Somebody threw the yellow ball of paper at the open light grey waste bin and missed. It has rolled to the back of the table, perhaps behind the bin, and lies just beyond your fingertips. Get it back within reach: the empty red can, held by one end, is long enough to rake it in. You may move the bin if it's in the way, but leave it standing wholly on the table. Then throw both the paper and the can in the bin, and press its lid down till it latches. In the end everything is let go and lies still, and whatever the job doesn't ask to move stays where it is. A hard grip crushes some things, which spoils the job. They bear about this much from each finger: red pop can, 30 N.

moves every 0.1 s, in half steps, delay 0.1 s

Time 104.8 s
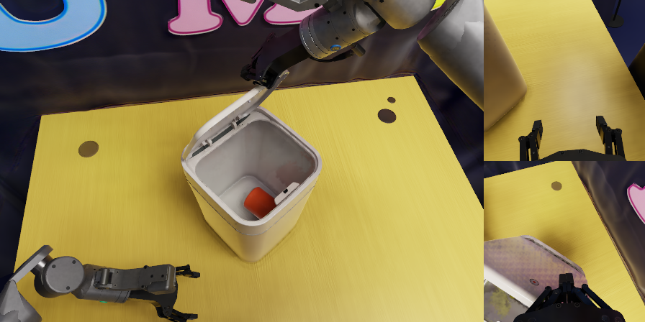C560 R500610352438575523520486597000e602586293 L478692281579561501501500400072e394623212

R530516467e543500479
R528524469498496500500
R531530457496494502500
R531532461
R527536463496496502500
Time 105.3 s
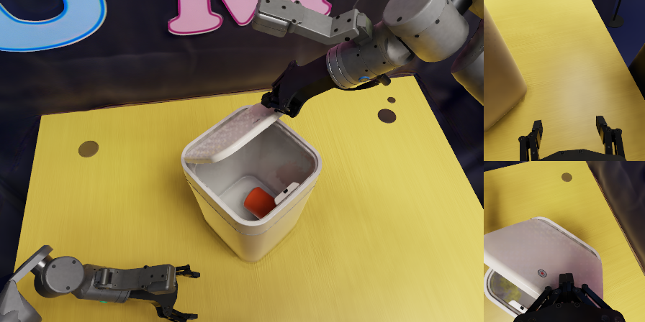C560 R508616343437575520518489598000e614589287 L478692281579561501501500400072e394623212

R529546457494494503500
R531550457494496501500e542510467
R525554461494496501500e536508468
R522560466494494501500
R520558470494494501500
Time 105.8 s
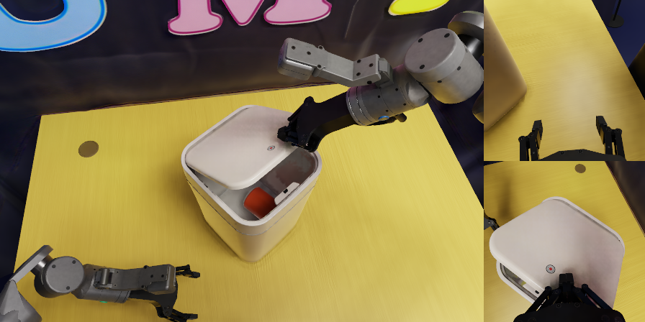C560 R515627333435574515515494599000e623593280 L478692281579561501501500400072e394623212

R513540477494496499500
R506534483
R504534486496496500500
R506536487
R505528489
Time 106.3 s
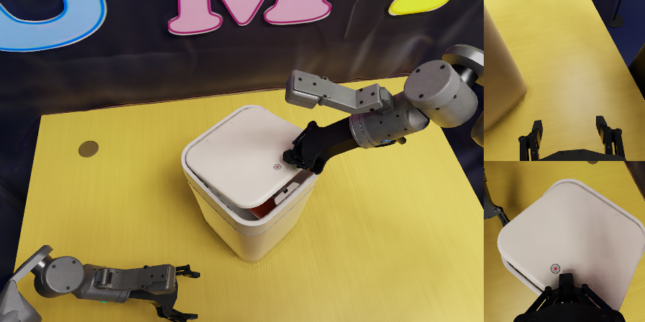C560 R518636329434575510511497599000e626596276 L478692281579561501501500400072e394623212

R505524491498498502500
R503520492
R503518494
R501514494498498500500
R501514492
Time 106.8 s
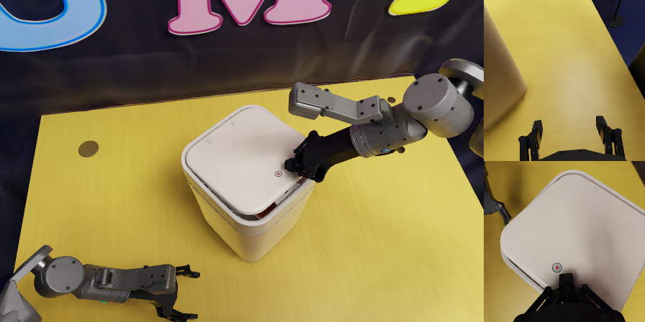C560 R519641327433574508510498599000e627598275 L478692281579561501501500400072e394623212

R501514492
R503514494498500500500
R500510496
R500506496
R500504498
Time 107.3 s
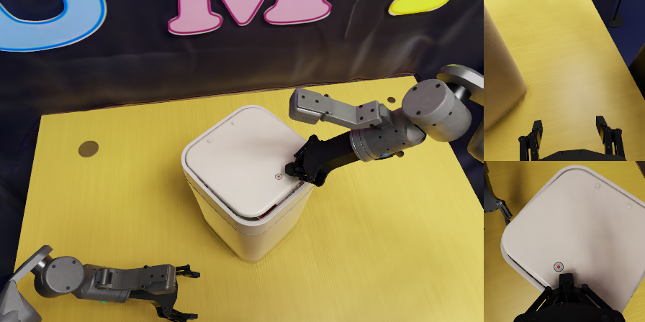C560 R519643327433574507510499599000e628598275 L478692281579561501501500400072e394623212

R500504498
R498504498
R498504498
R500502498
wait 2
R498506498
R498510498
R500512500
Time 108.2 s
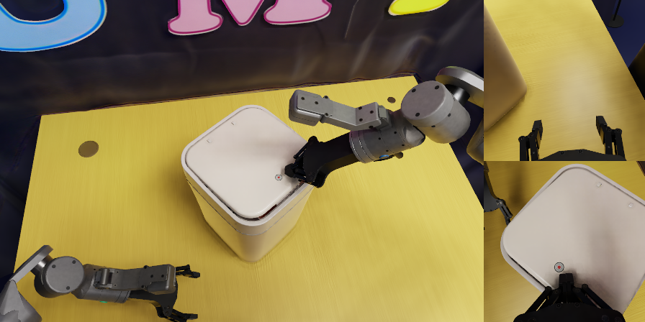C560 R519644326433574507510500599000e628598275 L478692281579561501501500400072e394623212

R500508500
R500508500
R500510500
R500512500
R502510500
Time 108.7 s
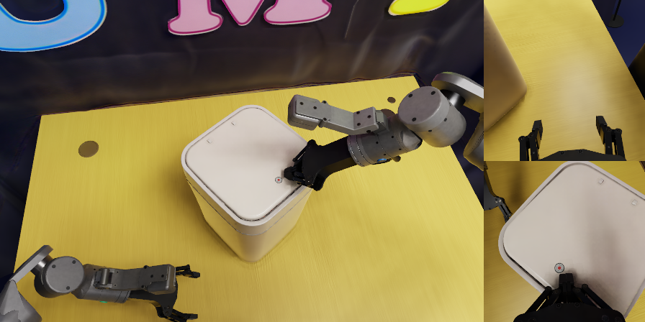C560 R519646326433574507510500599000e628599274 L478692281579561501501500400072e394623212

R502510500
R500512500
R500514500
R502510500
R502510500
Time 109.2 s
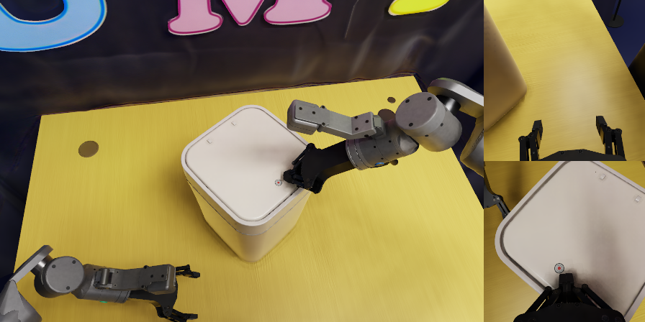C560 R519649326433574507510500600000e628600274 L478692281579561501501500400072e394623212

R500512500
R502516500
R500500500500500500500
R500500500
hold
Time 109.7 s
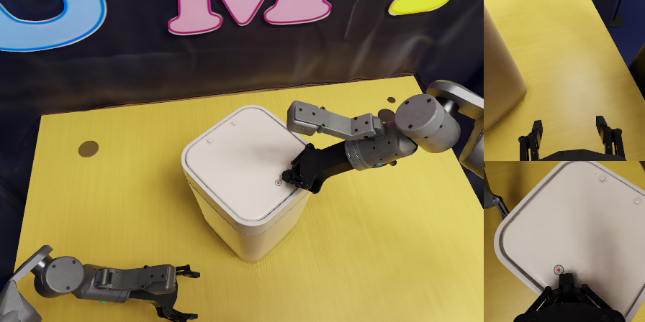C560 R518649326432573507510499600000e628600274 L478692281579561501501500400072e394623212

hold
R504472498
R508442499
R526416501502500502530
R544408501504500502530
R560412501504502500540
R566416500504502500540
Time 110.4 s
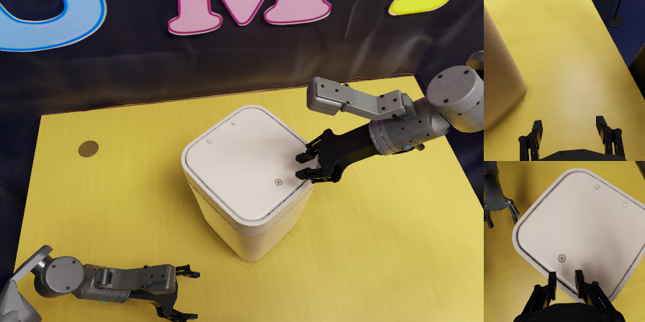C560 R526634325433574505509501600030e631596271 L478692281579561501501500400072e394623212

R540448503504502500536
R511480505504502500520
R502496502500500500507
R502496502
R500496502
